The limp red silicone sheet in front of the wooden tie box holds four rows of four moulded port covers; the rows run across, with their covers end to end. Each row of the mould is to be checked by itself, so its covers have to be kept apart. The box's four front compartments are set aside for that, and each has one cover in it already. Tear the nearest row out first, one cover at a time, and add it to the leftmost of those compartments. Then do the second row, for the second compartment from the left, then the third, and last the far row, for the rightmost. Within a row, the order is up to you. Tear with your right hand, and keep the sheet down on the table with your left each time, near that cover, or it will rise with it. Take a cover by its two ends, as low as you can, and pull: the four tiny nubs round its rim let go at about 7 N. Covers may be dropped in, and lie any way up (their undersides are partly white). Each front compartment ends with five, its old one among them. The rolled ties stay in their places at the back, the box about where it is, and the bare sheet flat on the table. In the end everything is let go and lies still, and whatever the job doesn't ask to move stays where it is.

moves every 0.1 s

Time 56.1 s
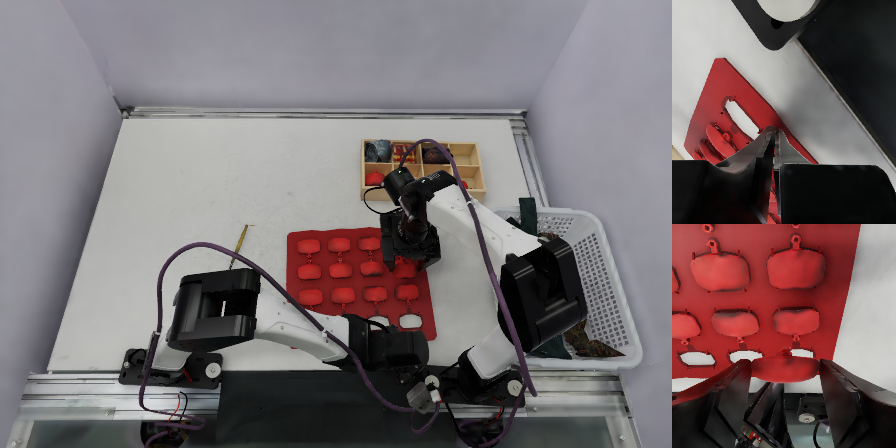C560 R541715349500599511600500502053 L539734313554582520436555446000

R494498552511500500490 L511471501500500496500
R494498553511500500490 L513472502500500494500
R494499554511500500490 L516472502500500492500
R494499554510500500490 L519470502500500490500
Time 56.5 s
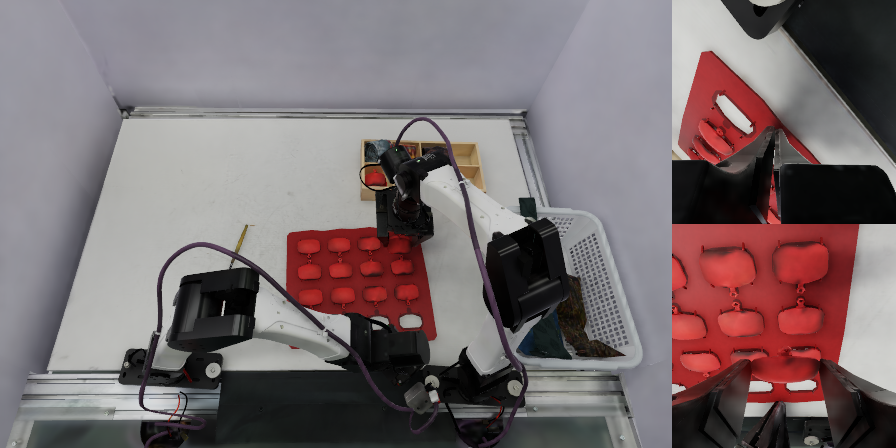C560 R539714364500598519600500501053 L537734312550585519433551446000

R494500553510499500490 L520470502500500489500
R494501553511499500490 L521470502500500489500
R494502553511500499490 L521470502500500489500
R494502554512500499490 L520472502500499489500
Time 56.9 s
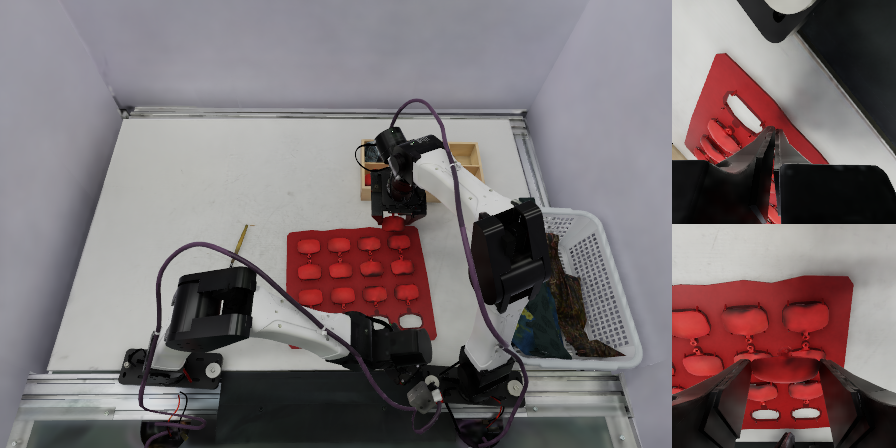C560 R536714377500597526600500500053 L539731312553583519435554446000

R494502556512500500490 L512479503500499492500
R495503556512500500490 L504490503501499495500
R495502556511500500490 L490499505500498498500
R494503556511500499490 L479504507500497499500
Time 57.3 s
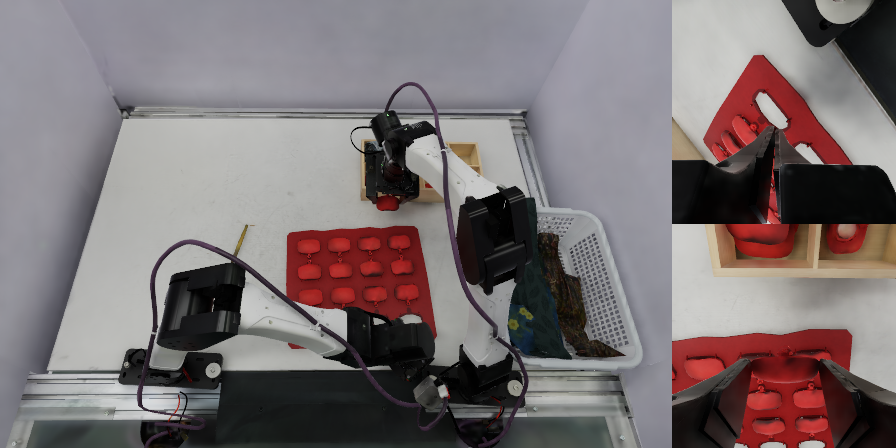C560 R534714392500594534600500499053 L541725313558579519439558446000

R494503556510500499490 L464508509500496500500
R495504555509500499490 L456510511500495501500
R496503551508500500490 L453511512499494501500
R499504545507500499490 L453510512499494501500
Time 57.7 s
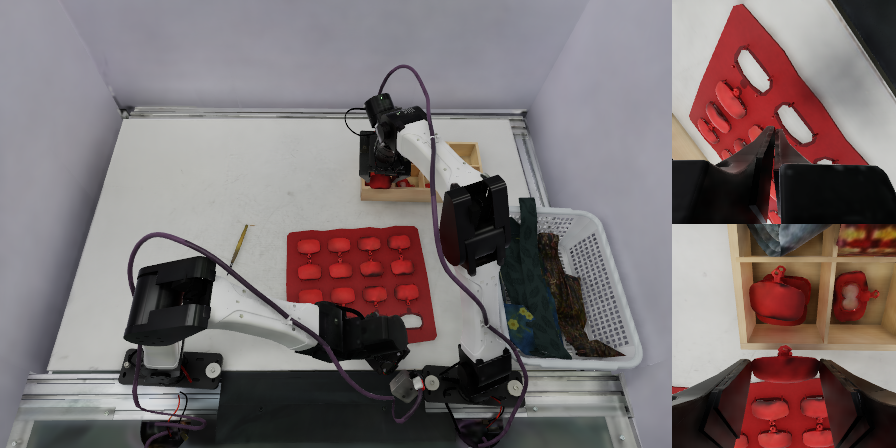C560 R531715406500592540600501498053 L531724315558579520441558443000

R501504533505500499490 L453511513499494500500
R502504525503500498490 L452512512499494501500
R503504515502500498514 L452513511499494501500
R504503510501500498513 L452513510499494501500
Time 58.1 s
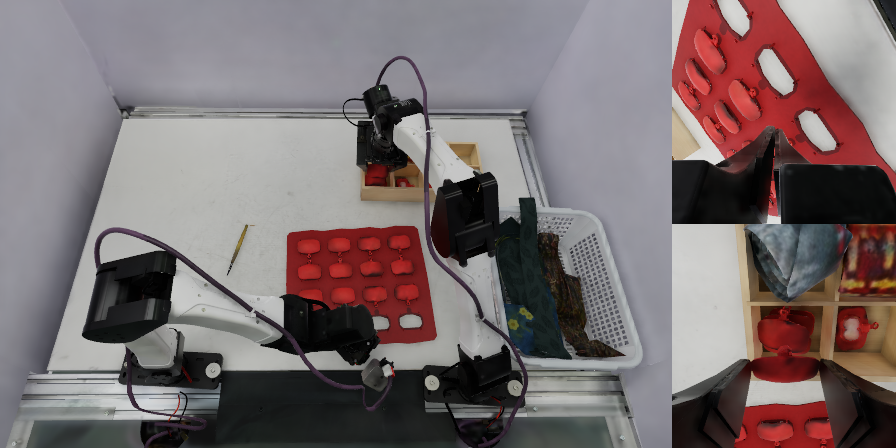C560 R530715414500590543600501498059 L515724320558578523446558439000

R505503505501499498511 L452513510499494501500
R505503505 L451514510499494502500
R505503506 L451514511499494502500
R504503506 L450516510499495503500
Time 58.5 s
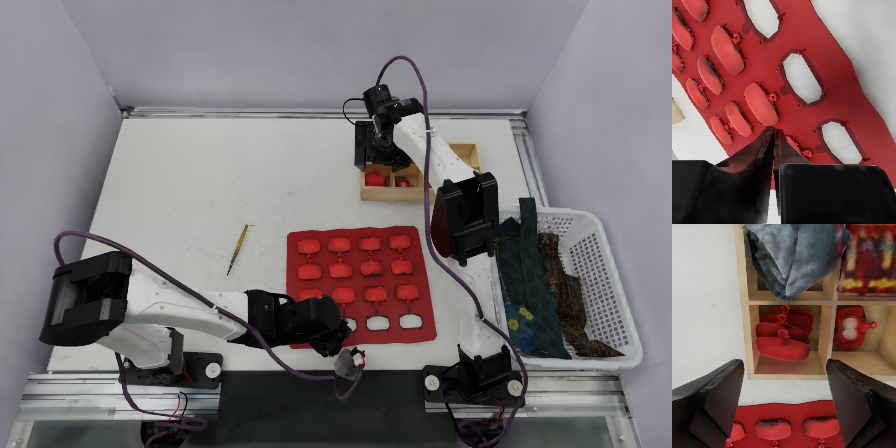C560 R531715414500590543600501498065 L502723324558577527451559436000

R501499499 L452517508498495503500
R496495492 L455518507498496504500
R489492479499500500500 L464524504498498505500
R484490467497500501500 L470530501498499507500
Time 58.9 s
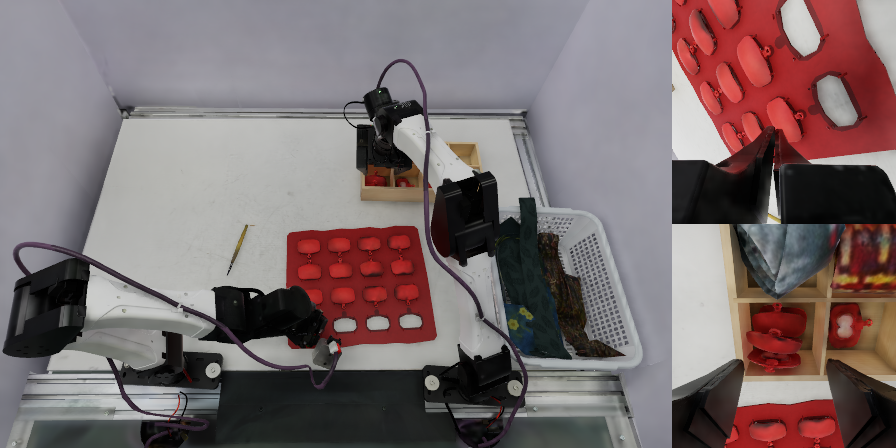C560 R532717413502591541600498498065 L493722328560575529457561433000

R477484459497499502500 L478535498498501508500
R473481453496499503500 L485535497499502507500
R473483452496500503500 L491531498500502505500
R476490451495501503500 L493530498500502505500
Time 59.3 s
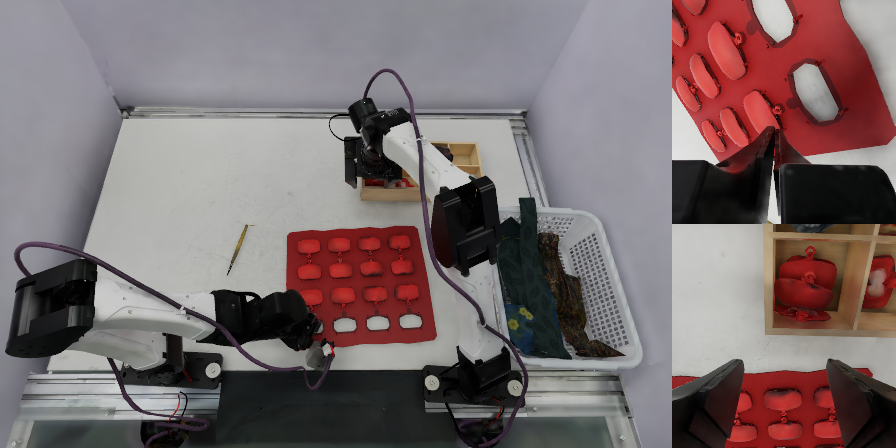C560 R524715401501593537600498502065 L489729328557577529455558432000

R476496450493501502500 L493527498500501504500
R476499450492501502500 L493526498500501504500
R474499452492501503500 L488525497500501504500
R475501451492502503500 L484525495500501505500
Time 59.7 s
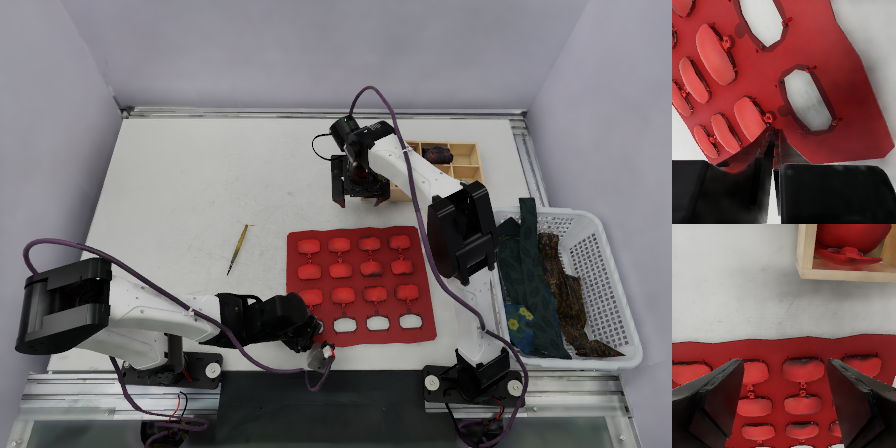C560 R517718389501595530600498503065 L488732328557577529456558432000

R475501450492502503500 L481524494500501505500
R474501450492502504500 L480522493500501505500
R474501449491502504500 L481520493500501504500
R474501450491502504500 L479520493500501504500
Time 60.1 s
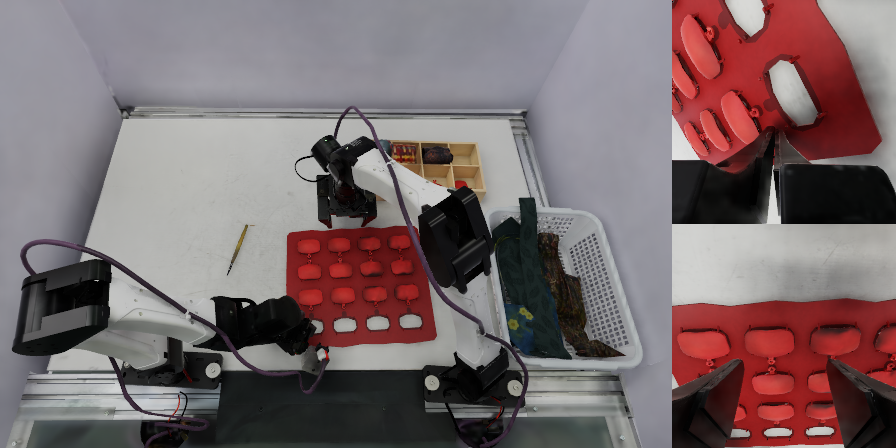C560 R509721376501597523600498505065 L486734327558576529456559432000

R475501449491502503500 L478521493500501505500
R476501449491502503500 L477523493500501507500
R476502448491502503500 L478523493499501508500
R477502448490502503500 L479523493499501509500
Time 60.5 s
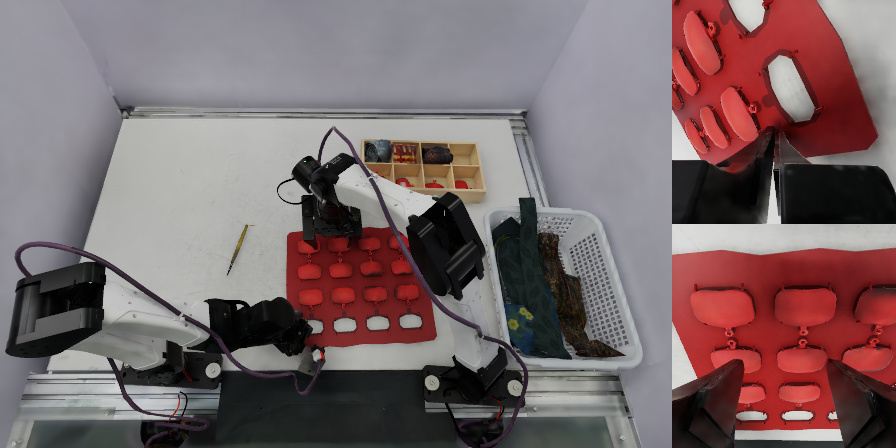C560 R501724364500599516600499506065 L485734327560574529458561432000

R478503449490502503500 L479523493499501509500
R479504451490502503500 L479523493499501510500
R486503461491502502500 L479523493499501510500
R488505465492503502500 L479523493499501510500
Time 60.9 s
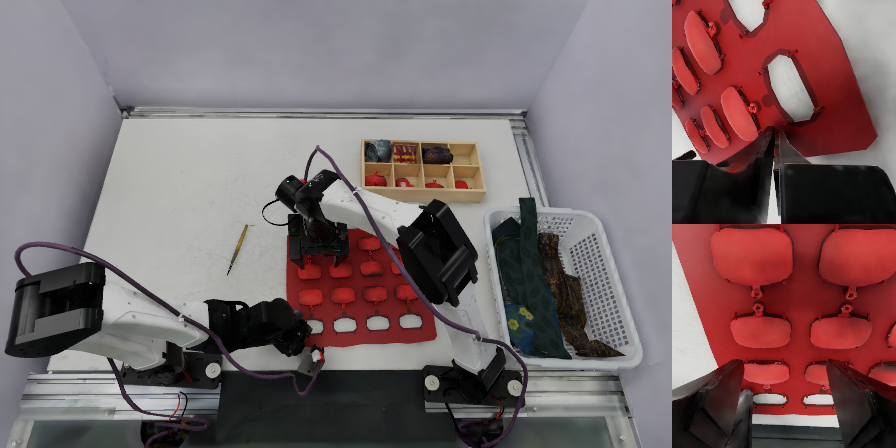C560 R495726354498599510600501507065 L485734327561573530459562433000

R491506469493503501500 L480523494498501510500
R492509469493502500500 L480522494498501510500
R493507475495502501500 L480521494497501510500
R493508478495502501500 L481521494497501510500
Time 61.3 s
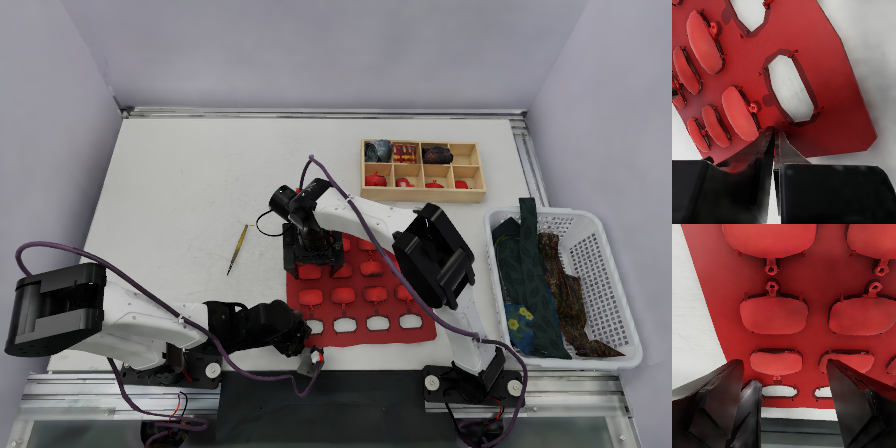C560 R492727349498600507600502507065 L485734327561573531459563434000

R495509480495502501500 L480521494497501511500
R496508482496502501500 L480522494497501511500
R496509482496501500500 L480521494497501510500
R496509482496501500500 L480521494497501511500
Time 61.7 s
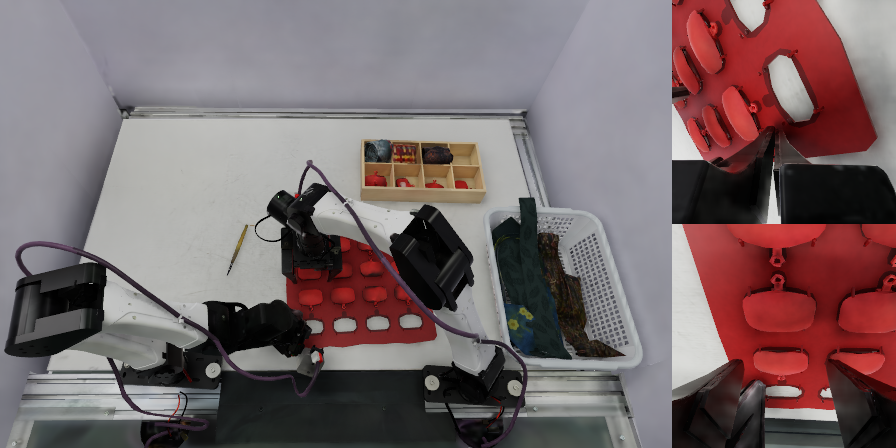C560 R491729347497600506600502506065 L485734327561573531459563434000

R496508483496501500500 L480521494497501511500
R496510483495502500500 L480522494497501511500
R497512482495502499500 L480522494497501511500
R498512483495502499500 L480522494497501511500
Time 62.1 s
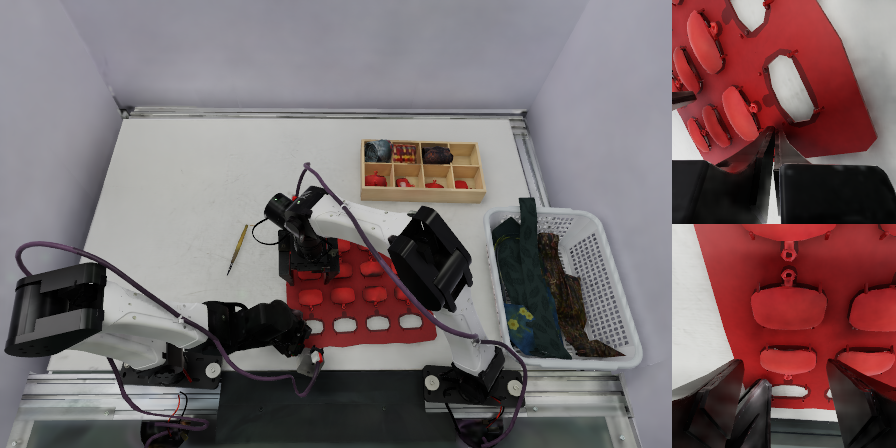C560 R489730346496600506600503506065 L485734327562573531459563434000

R500511484495501499500 L480521494497501511500
R501508485495501499500 L481521494497501510500
R501507487496501499500 L481521494497501510500
R502507487496501499500 L480521494497501511500
